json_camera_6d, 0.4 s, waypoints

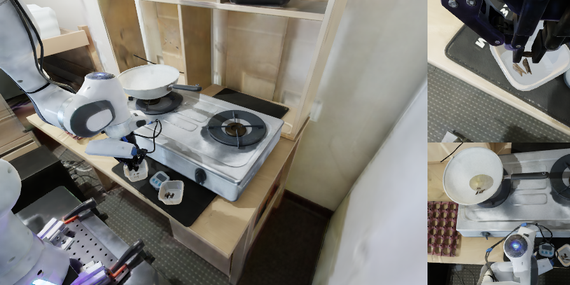R -289 89 777, 0 76 65, 99 9 -11, 17. Camera 624, -1 -76 -65
{"arm": {"position": [-0.289, 0.089, 0.777], "rotation": [0.143, -0.644, 0.752, 0.990, 0.093, -0.109], "gripper": 0.017}}

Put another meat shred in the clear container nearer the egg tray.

{"arm": {"position": [-0.286, 0.091, 0.782], "rotation": [0.133, -0.647, 0.750, 0.991, 0.080, -0.107], "gripper": 0.023}}
